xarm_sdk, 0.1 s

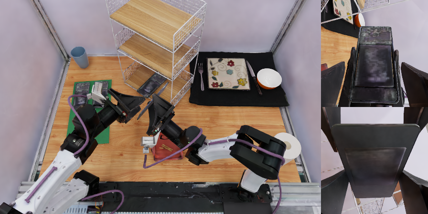R 261 55 287, 55 76 34, -20 -27 94, 75. L 250 102 296, 75 -65 -7, -15 -28 95, 86. Camera -162 5 971, 51 2 -86, 1 -100 -2
right.set_servo_cartesian([260.7, 55.5, 286.7, 70.0, 0.3, 144.0])
right.set_gripper_position(737)
left.set_servo_cartesian([250.5, 102.0, 295.6, 94.3, -17.9, 47.7])
left.set_gripper_position(844)

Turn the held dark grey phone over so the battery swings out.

right.set_servo_cartesian([261.6, 54.3, 290.9, 69.3, 0.1, 143.7])
right.set_gripper_position(339)
left.set_servo_cartesian([247.7, 99.1, 296.9, 93.9, -18.3, 46.9])
left.set_gripper_position(850)
